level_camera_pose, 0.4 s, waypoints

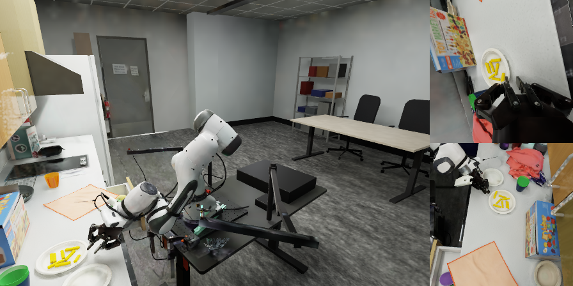R -478 681 782, -68 72 -8, 72 69 11, 26. Camera 716, 0 30 95, 100 0 0
R380670446432572492572569511026

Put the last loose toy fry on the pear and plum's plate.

R378675445419559492558581506026
